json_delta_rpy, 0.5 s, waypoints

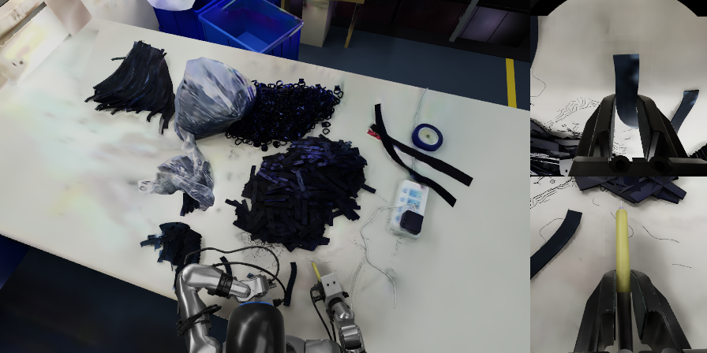R 204 -191 41, 71 23 -67, 30 -95 0, 12. L 199 21 49, 14 6 -99, -28 96 2, 18. Camera 37 -22 1091, 48 1 -88, -3 -100 -2

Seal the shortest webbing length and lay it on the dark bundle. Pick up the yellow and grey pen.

{"right": {"position": {"x": -5.1, "y": 87.3, "z": 49.7}, "rotation": {"roll": -7.1, "pitch": -0.3, "yaw": 34.0}, "grip": 0.00}, "left": {"position": {"x": 74.5, "y": 54.7, "z": 42.9}, "rotation": {"roll": -0.6, "pitch": 0.9, "yaw": -7.5}, "grip": 0.00}}
